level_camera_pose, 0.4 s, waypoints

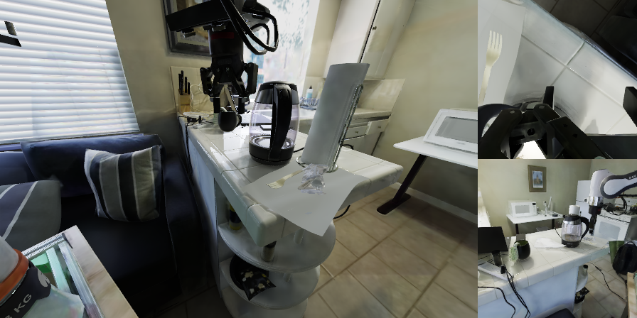R -23 56 395, 4 100 -2, -88 4 48, 67. Camera 227, 1 43 90, 100 -3 0
R494514349504600498412504548067

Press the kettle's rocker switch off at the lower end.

R502489346504599516404500528008
